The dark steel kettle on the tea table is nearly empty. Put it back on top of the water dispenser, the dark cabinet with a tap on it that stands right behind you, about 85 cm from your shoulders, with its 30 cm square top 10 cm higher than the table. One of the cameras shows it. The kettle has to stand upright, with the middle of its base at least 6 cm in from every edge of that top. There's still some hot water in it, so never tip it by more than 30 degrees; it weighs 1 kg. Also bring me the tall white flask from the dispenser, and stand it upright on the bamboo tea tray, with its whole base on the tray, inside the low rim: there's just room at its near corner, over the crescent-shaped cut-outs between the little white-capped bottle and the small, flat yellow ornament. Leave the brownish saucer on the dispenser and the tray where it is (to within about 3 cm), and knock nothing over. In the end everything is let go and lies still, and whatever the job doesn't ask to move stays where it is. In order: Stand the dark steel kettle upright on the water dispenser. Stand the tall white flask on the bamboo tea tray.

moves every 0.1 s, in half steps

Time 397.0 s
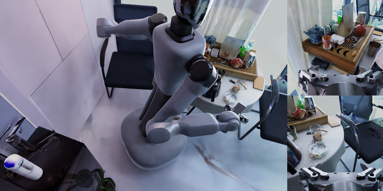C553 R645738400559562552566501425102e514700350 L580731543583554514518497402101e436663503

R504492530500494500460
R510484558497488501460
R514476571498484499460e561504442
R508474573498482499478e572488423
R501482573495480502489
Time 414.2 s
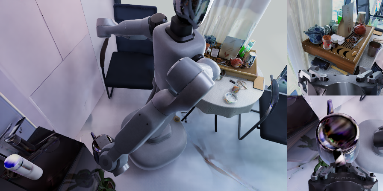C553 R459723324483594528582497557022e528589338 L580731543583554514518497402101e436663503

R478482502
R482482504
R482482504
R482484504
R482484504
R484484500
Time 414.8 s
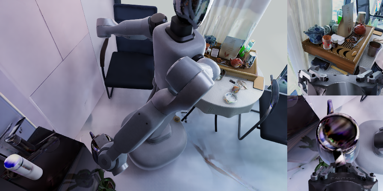C553 R458721325483594528582498557022e528589338 L580731543583554514518497402101e436663503

R489490499
R496496500
hold
hold
R488498501
R478496502500498500490
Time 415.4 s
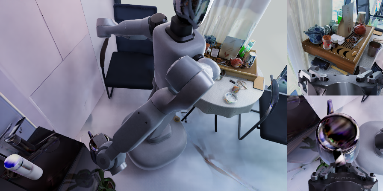C553 R455720325482594528582499558022e527589339 L580731543583554514518497402101e436663503

R459496500499496502490
R448496499500494500490e460510519
R436496500500492500490e448516524
R429498496498492499490
R433500493498492499490
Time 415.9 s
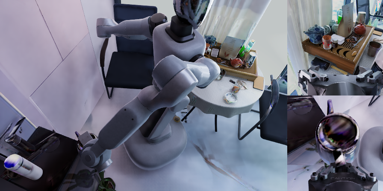C553 R441719325480594527578499563022e518592343 L580731543583554514518497402101e436663503

R429500500499494502490
R427498501499492502490
R429498500500492500490
R428496499500490500490e453532524
R425494500499486502490e453530527
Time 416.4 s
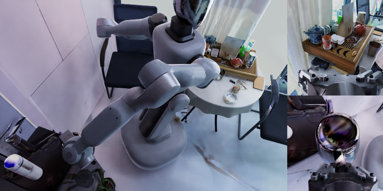C553 R423718327477594526572499569022e508600346 L580731543583554514518497402101e436663503

R430494499497486501490
R432502499498488499490
R428508507500488500490
R427510508499488502490
R443516505499494502490
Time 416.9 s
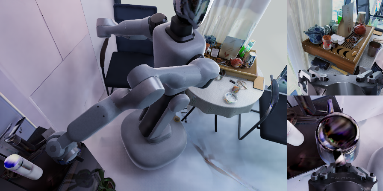C553 R406719329475594522564499577022e499609350 L580731543583554514518497402101e436663503

R456522501
R470522500e474538515
R478518499e478530515
R482516495
R488516493
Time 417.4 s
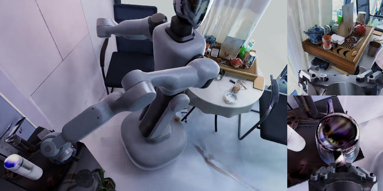C553 R400724330475594522564499577022e493617353 L580731543583554514518497402101e436663503

R491512495
R495510497
R496510495
R496510495
R496508495
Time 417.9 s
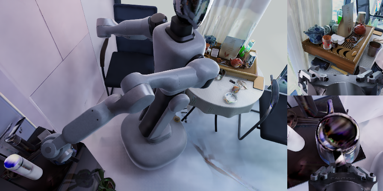C553 R399727330475594522564499577022e492620353 L580731543583554514518497402101e436663503

R497508496
R498508495
R497506496
R499504497
R502504496
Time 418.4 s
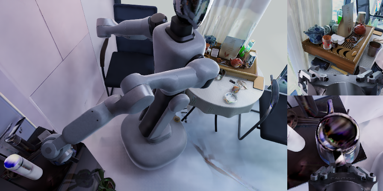C553 R398728330475594522564499577022e492621353 L580731543583554514518497402101e436663503

R502504496
R502504496
R502504496
R502504496
R502504496
R501504498
R501502498
R503502499
R503502499
hold
R503502499500498500527
R503502499500498500527
R503500499500500500523
R504504500501500498507
R504504500
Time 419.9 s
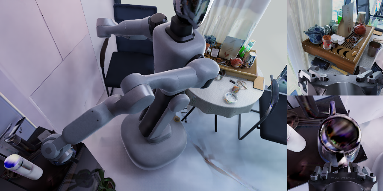C553 R398727330474594522564499577047e492620353 L580731543583554514518497402101e436663503

R503504499
hold
R511484492
R518464487
R528430474
R534410466
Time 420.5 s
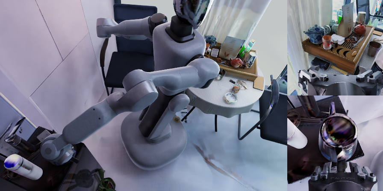C553 R403719327475594523564499577047e495615352 L580731543583554514518497402101e436663503

R522440476
R507478492
R504504505
hold
hold
hold
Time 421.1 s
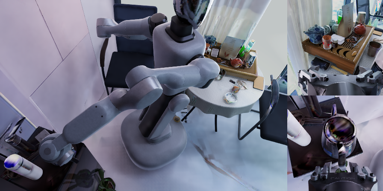C553 R405714324474594522563499577047e498609351 L580731543583554514518497402101e436663503

R489484499503488506513
R478466495508476514513
R473454492511470517540
R473456490509470516540
R473460495509470516532
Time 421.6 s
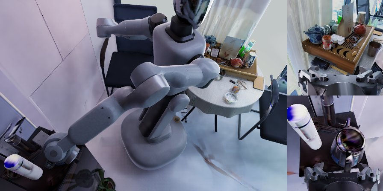C553 R398706323458588520545501589092e503604349 L580731543583554514518497402101e436663503

R473460492511470517514
R471464491509470516505e514472508
R469466490507470517500e510472515
R465470490504470518500
R463472489504470518500
